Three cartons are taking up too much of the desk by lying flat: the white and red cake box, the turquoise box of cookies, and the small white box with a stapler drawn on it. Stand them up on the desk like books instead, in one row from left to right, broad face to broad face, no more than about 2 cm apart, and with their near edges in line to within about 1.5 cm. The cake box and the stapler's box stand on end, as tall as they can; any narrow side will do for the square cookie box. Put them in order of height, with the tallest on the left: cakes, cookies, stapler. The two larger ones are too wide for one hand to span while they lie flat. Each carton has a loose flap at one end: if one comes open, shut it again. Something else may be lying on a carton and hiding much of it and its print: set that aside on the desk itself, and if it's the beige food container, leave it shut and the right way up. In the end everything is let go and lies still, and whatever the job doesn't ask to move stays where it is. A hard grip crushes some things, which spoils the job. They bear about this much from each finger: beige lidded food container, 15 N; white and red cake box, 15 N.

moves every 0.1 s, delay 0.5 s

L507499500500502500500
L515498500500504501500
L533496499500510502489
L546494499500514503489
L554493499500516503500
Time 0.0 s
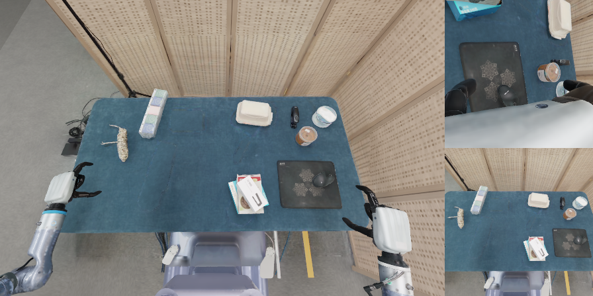C568 R598639260468574559518443580100e607577184 L377670286548579540469473591099e372588207

L556492499500516503500
L556492499501516504500
L557492499501516504500
L557493499501516503500
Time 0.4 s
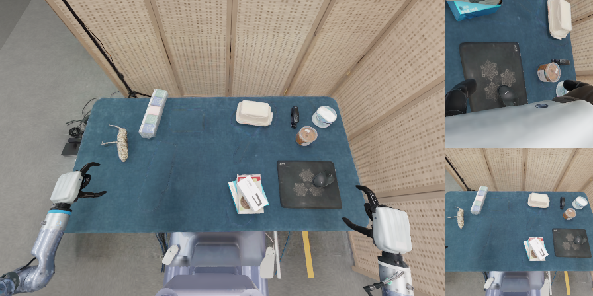C568 R598639260468574559518443580100e607577184 L388669286549580534480472594090e372587209

L557493499501515503500
L557493499501514504500
L558493499501514504500
L557493500501514504500
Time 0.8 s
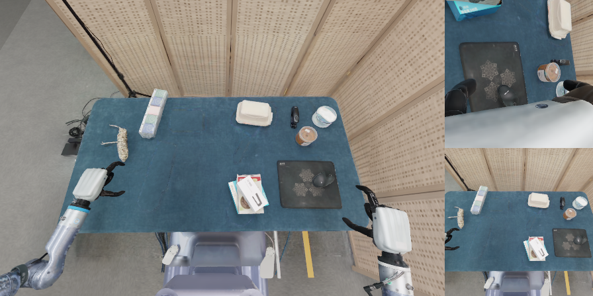C568 R598639260468574559518443580100e607577184 L413665285551583522506471595090e374585214

L557494499501513504500
L558494499501512504500
L558495498501512504500
L558496497501512505500
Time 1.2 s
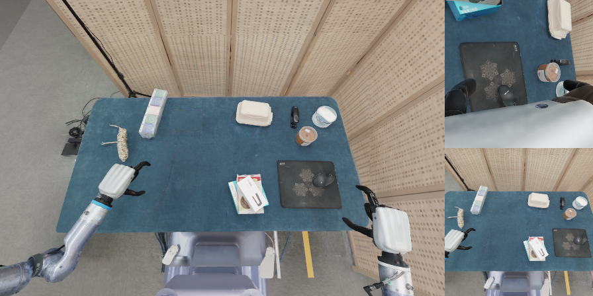C568 R598639260468574559518443580100e607577184 L433663285549586514525470592090e377584220

L558497496501512506500
L559498494501511506500
L559499494501511506500
L558501491500511507500
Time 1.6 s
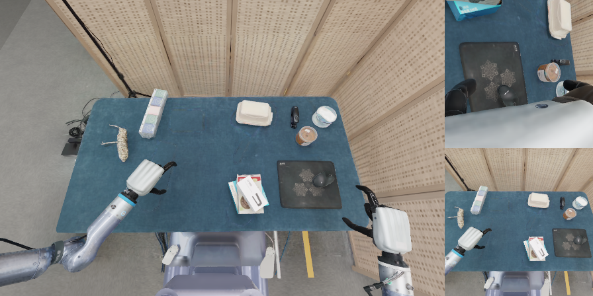C568 R598639260468574559518443580100e607577184 L456661285544589508544471585090e383585230

L557502491501511508500
L557505488500510509500
L556507488500510510500
L555509486500510510500
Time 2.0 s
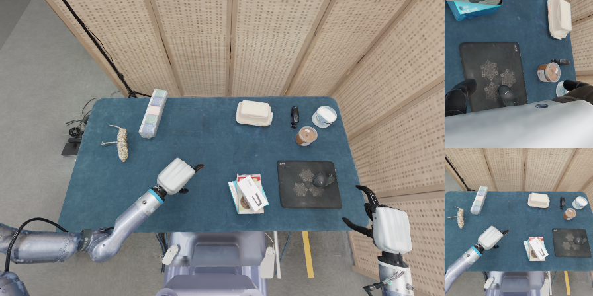C568 R598639260468574559518443580100e607577184 L479660283536593504560474576090e395586243

L554511484501509511500
L549512483500508511500
L545512484500508510500
L534510488500507508500
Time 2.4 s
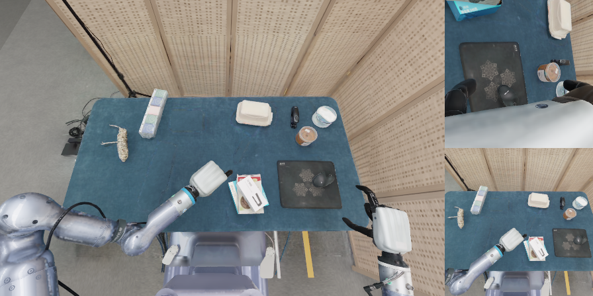C568 R598639260468574559518443580100e607577184 L505663279521598501575483564090e419584254

L528508487499506507500
L518506492500503505500
L512503494500502503500
L504502498
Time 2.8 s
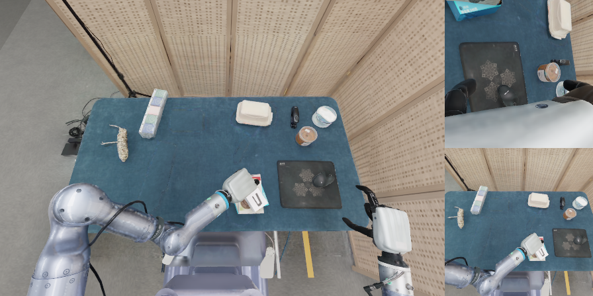C568 R598639260468574559518443580100e607577184 L523667273506600500583494555090e441580256

hold
hold
hold
L501503500
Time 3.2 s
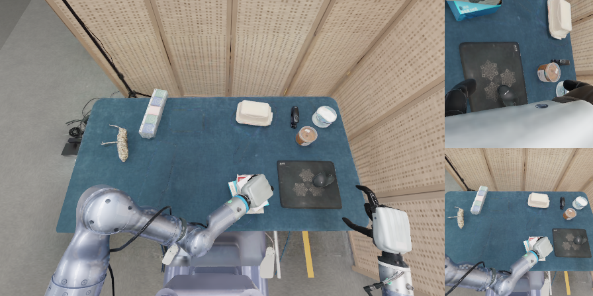C568 R598639260468574559518443580100e607577184 L530669270500600500586500551090e450578255

L501506500
L500508499
L500508500
L500508501
L500508501
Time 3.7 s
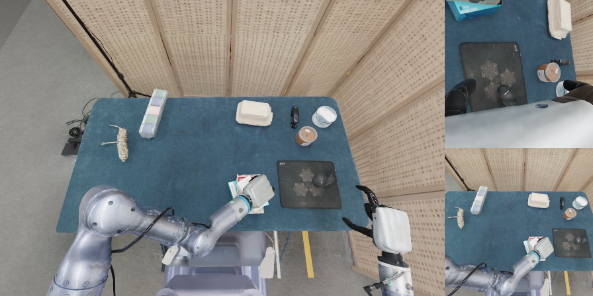C568 R598639260468574559518443580100e607577184 L530670271500600500586500551090e452579255

L499506501
L499506500
L500506500
L500508500
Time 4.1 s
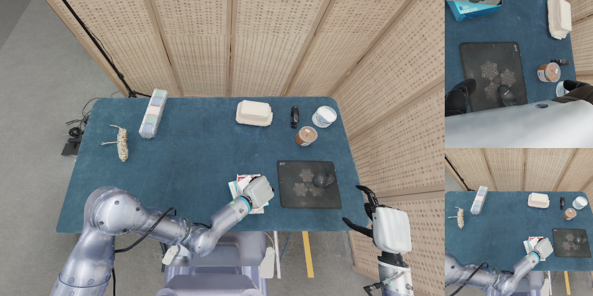C568 R598639260468574559518443580100e607577184 L531673270500600500586500551090e452581255

L500508501
L499508501
L499507500
L500506500
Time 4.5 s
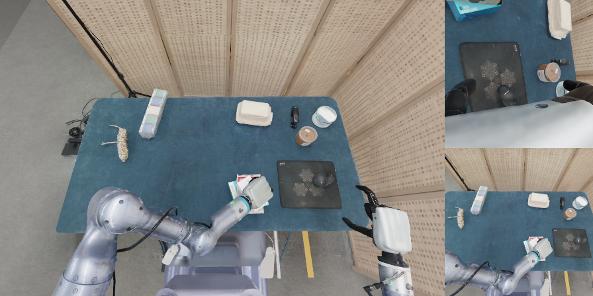C568 R598639260468574559518443580100e607577184 L531676270500600500586500551090e452584255

L500503500500500499460
L500501500500500499460
L499501500500500500462
L500500500500500500479
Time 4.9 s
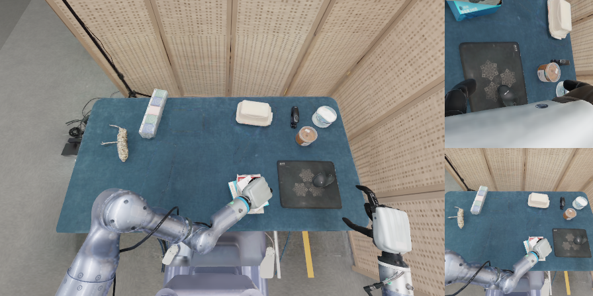C568 R598639260468574559518443580100e607577184 L530679270500600500586500551090e453586255

L500500500500500500478
L500500500500500500478
hold
hold
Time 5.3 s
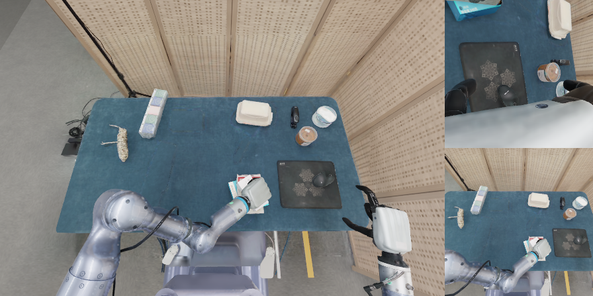C568 R598639260468574559518443580100e607577184 L530679270500600500586500551053e452588255

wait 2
L499496500500499499490
L497493500499499498490
L493484500498498496490
L490477501497497493490
L483478501495494488490
L475482502493492485490
L469487501491491483490
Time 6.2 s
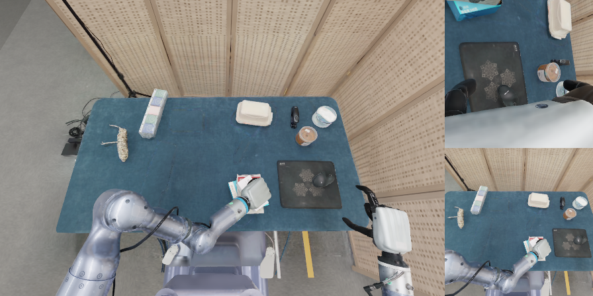C568 R598639260468574559518443580100e607577184 L529678270502600498586499552053e449587256

L469489501491491482490
L469494500491491482490
L469497499491491482490
L468502498491491482490
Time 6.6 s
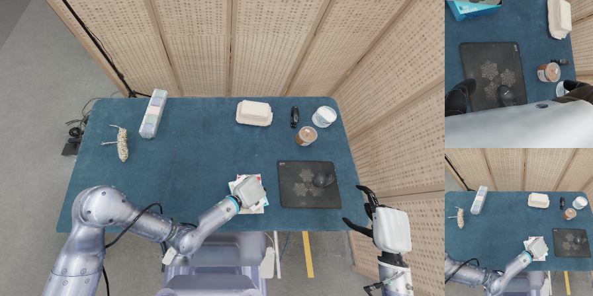C568 R598639260468574559518443580100e607577184 L523671269516598491581492558053e437588256

L469504497491491483490
L469508497491490483490
L471509497491490483490
L470513496491491484490
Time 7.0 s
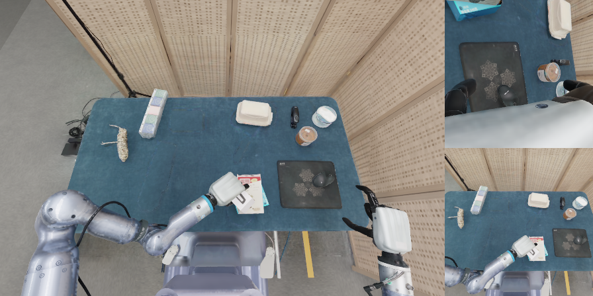C568 R598639260468574559518443580100e607577184 L510668269543588481568482571053e413598252

L471512496492491483490
L472514495492490483490
L473515495492490483490
L474516495492490484490
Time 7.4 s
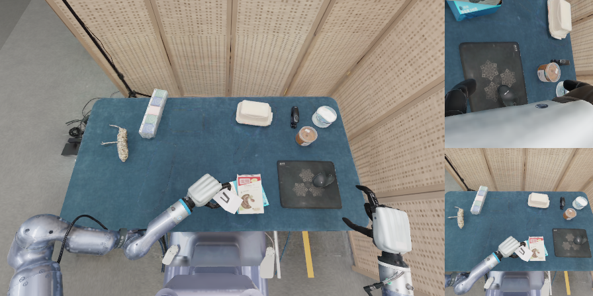C568 R598639260468574559518443580100e607577184 L496672268570567476549478584053e395611237

L474516495492490484490
L475516494491490483490
L474517494491490483490
L477516494492491484490
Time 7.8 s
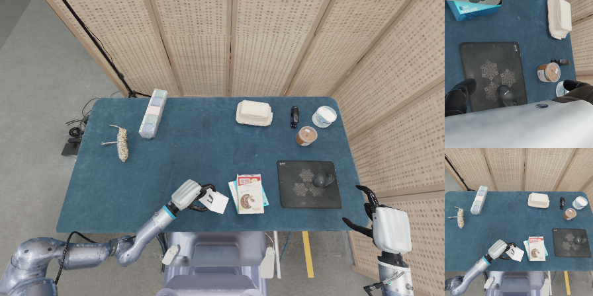C568 R598639260468574559518443580100e607577184 L484678266588544480530481593053e391620225

L479514494493491486490
L484511495495493489490
L488509496496495491490
L493505497498497494490
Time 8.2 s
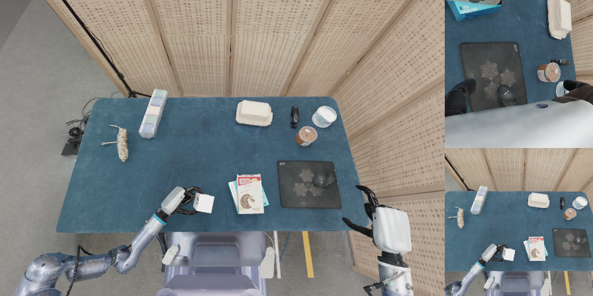C568 R598639260468574559518443580100e607577184 L473686264598518489513490599053e393630216

L496503498499498497490
hold
hold
hold
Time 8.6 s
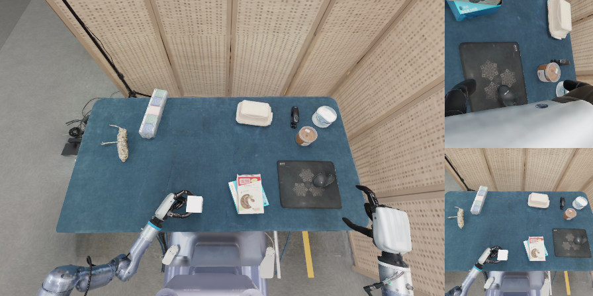C568 R598639260468574559518443580100e607577184 L467690263600503497503497600053e396635210

hold
hold
hold
hold
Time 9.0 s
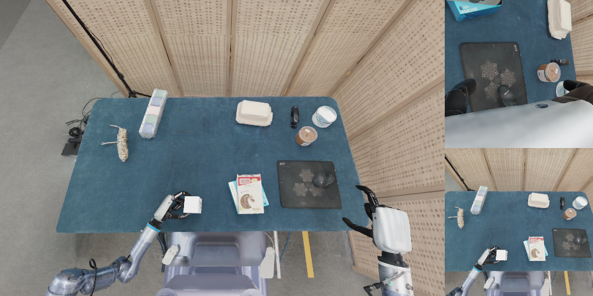C568 R598639260468574559518443580100e607577184 L466691262600501499501498600053e398638208

L499502500
L499505500500499500490
L499507500
L499507500
L499507500
L500504500
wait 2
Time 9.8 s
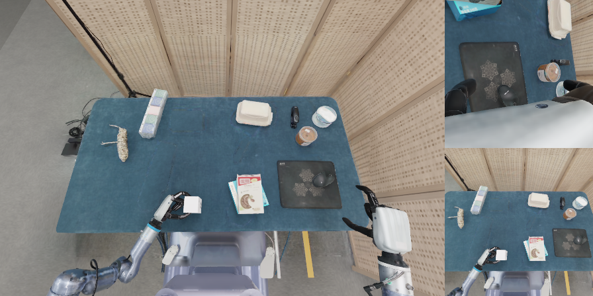C568 R598639260468574559518443580100e607577184 L466693262600500500500498600053e400639207

hold
L500500500500499500540
L500500500500499500540
L500500500499500500526
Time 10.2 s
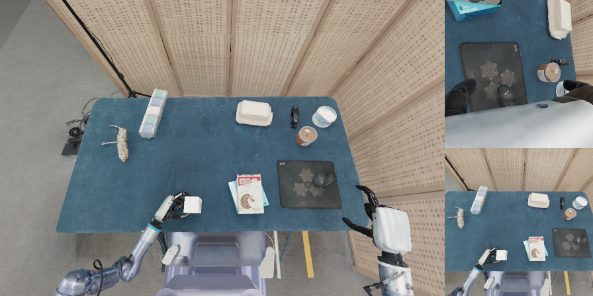C568 R598639260468574559518443580100e607577184 L466694262600500500500498600053e401640207

L499501500499500500507
hold
hold
hold
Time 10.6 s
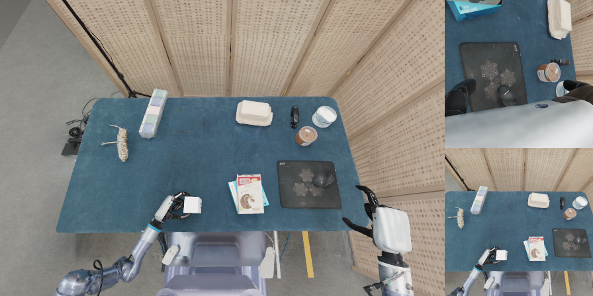C568 R598639260468574559518443580100e607577184 L466694262600500500500498600079e401640207

hold
L496498500
L492496500
L483492500
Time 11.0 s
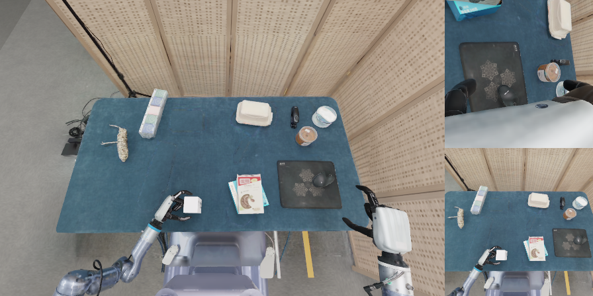C568 R598639260468574559518443580100e607577184 L466694262600500500500498600081e401640207

L476488500
R499501501499500501500 L473486502499500501505
R497503501498499501500 L475486504498500501505
R489510504492497504500 L485486517490500500513
R482517507486495507500 L494485529483500500512
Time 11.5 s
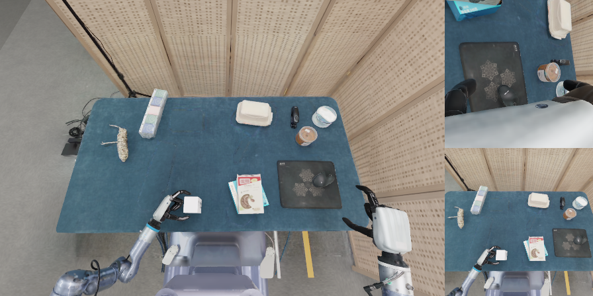C568 R598639260468574559518443580100e607577184 L462693262600500500500499600081e398637207

R479521509483494508500 L503483536480500500508
R479522509482494509500 L507483537479499501500
R478523509481493509500 L519482535478499502500
R478523509481493508500 L527482533477498503500
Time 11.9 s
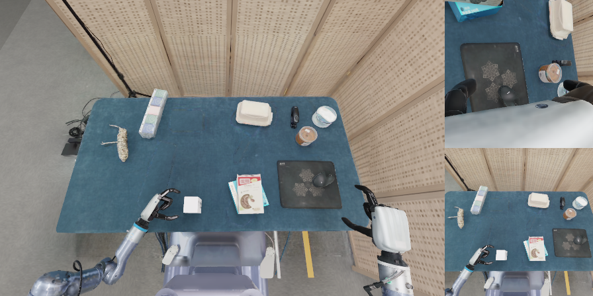C568 R596641260465576555518448583100e607574187 L453687265600500501499506600088e390628211

R478523509481493508500 L537483527477498502500
R478523508481493509500 L542485523478497503500
R480523508482494508500 L546487515479496503500
R481522508483494507500 L547487511479494503500
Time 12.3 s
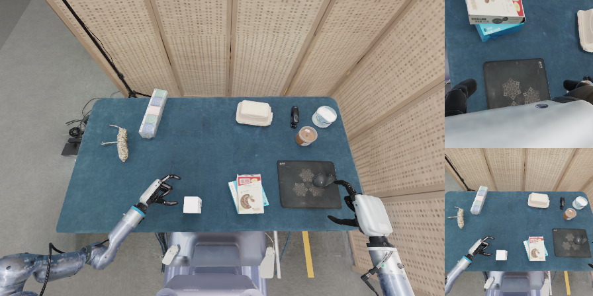C568 R587650265451581532515472595100e605566195 L456680280600502502497534594092e385609225

R480521509483493507500 L545492504480494504500
R480521509484492506500 L543494499481494504500
R480520508485492506500 L540496493482494505500
R481520507485493506500 L537496493483494505500
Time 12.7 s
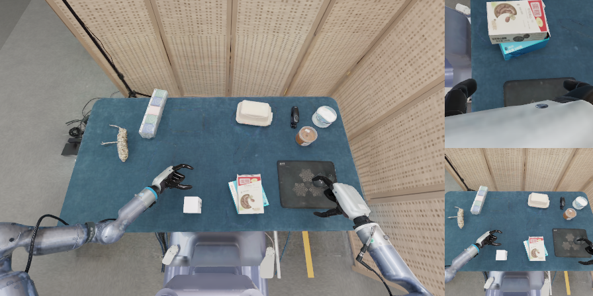C568 R578659268438578505508500600100e602560204 L473674289600508505491561579092e396590242

R484520506486493505500 L532498490484494504500
R484519505486492505500 L530499488485494504500
R487517504489493504500 L525501486486495504500
R488514503491493503500 L521499489489495503500
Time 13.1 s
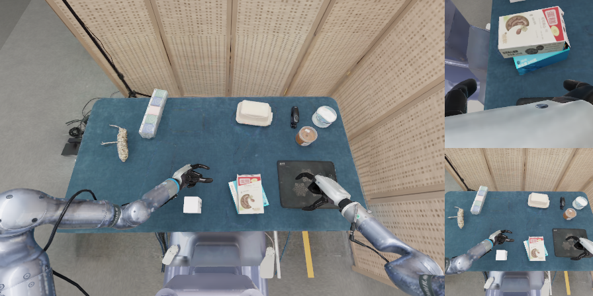C568 R568667273428566480498526596100e598562216 L492672289598517511480581555092e425570252

R491510502493496503500 L515500491492496502500
R492508502495495502500 L513500492494498502500
R495506501496497501500 L507501495496499501500
R496504501498498500500 L505500496498500501500
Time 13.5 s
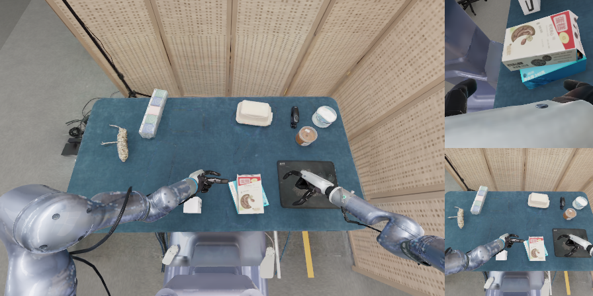C568 R562674275424554464488543589100e594567227 L503672284596525514471589535092e452560247

R498501500
L502499500
hold
hold
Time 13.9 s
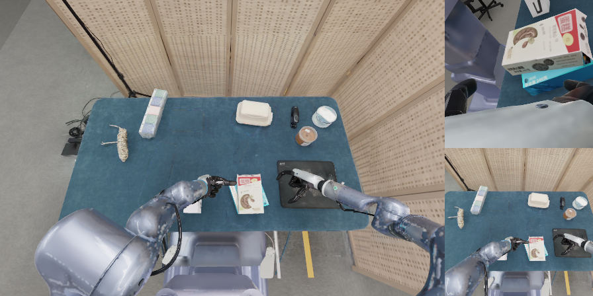C568 R559677276425550457483549586100e591570233 L507672281595528515469591527092e469558239

hold
hold
R498511500 L502510500
R496522500 L503520500
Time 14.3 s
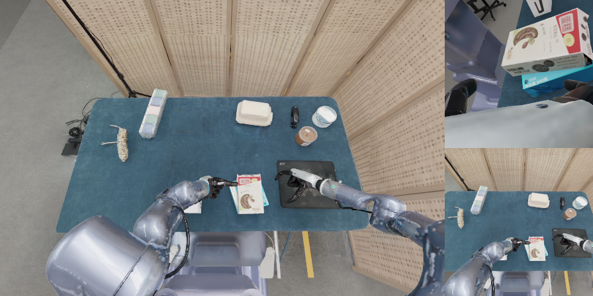C568 R559677276425549457483549585100e590572235 L507672281594529516468591526092e471559238

R493524500499500501500 L504524499499501499500
R492520501 L506522500
R487514501 L509517501
R484510500 L512513499
R480504500 L516507500
R478501500 L519503500
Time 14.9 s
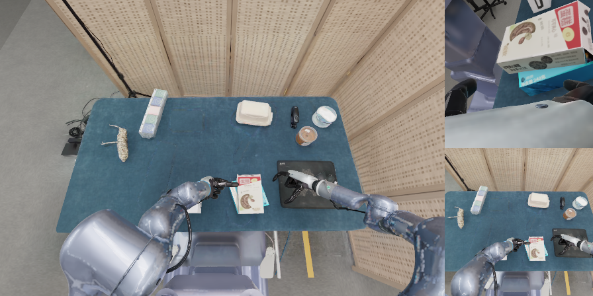C568 R557684276425549455482550585100e591575236 L509678281595529515468591526092e471563240

R482500501 L516500500
R487499502 L512500499
R492499500 L507500500
R492498500500500501500 L506500499
